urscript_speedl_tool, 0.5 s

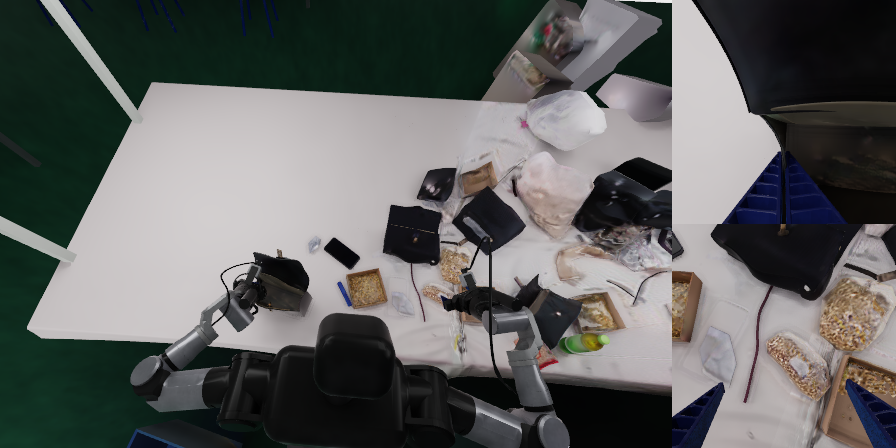R 450 1120 297, -18 82 55, 95 -1 32, 103. L -309 1214 356, 2 81 59, 94 18 -28, 5. Camera 1338, 1 89 46, 100 -1 0

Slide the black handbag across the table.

speedl(in_tool([0.000, 0.000, 0.000, 0.00, 0.00, 0.00]), a=5) # right
rq_move(0) # right
speedl(in_tool([0.003, 0.007, 0.002, 0.06, -0.05, 0.05]), a=5) # left
rq_move(255) # left
